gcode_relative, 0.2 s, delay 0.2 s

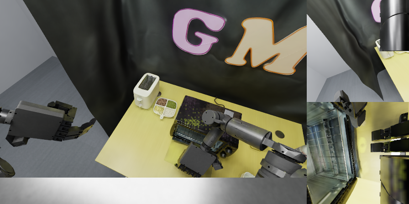R 271 -252 103, 64 -28 -72, 6 -91 40, 43, tips -108 -46 146, -119 -88 147, -98 -109 149, -52 -80 41, -34 -101 42. L 355 402 432, 90 29 -33, 29 -96 -4, 168, tips -105 4 160, -204 186 113, -182 211 113, -47 84 40, -29 104 40. Base. Camera 36 0 937, 59 0 -81, 0 -100 0

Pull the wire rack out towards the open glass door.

T1 G91 G1 X11.5 Y1.7 Z-0.6 A-1.2 B-1.3 C0.6 S40.3
T2 G91 G1 X0.7 Y-0.5 Z-2.1 A-0.1 B-0.1 C0.0 S168.0
